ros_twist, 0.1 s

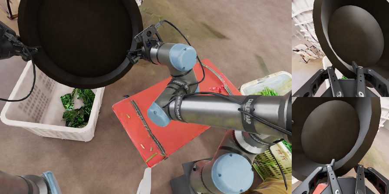R 548 -145 281, 75 31 -58, 50 -84 20, 64. L 594 252 294, 67 -46 -58, -67 -71 -21, 60. Camera -2 -3 857, 46 -21 -86, -21 -97 12

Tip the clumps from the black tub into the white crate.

right_twist: {linear: {x: -0.022, y: -0.010, z: 0.003}, angular: {x: 0.02, y: 0.11, z: 0.04}}
right_gripper: {position: 0.022}
left_twist: {linear: {x: -0.022, y: -0.012, z: 0.007}, angular: {x: 0.04, y: 0.15, z: 0.00}}
left_gripper: {position: 0.021}
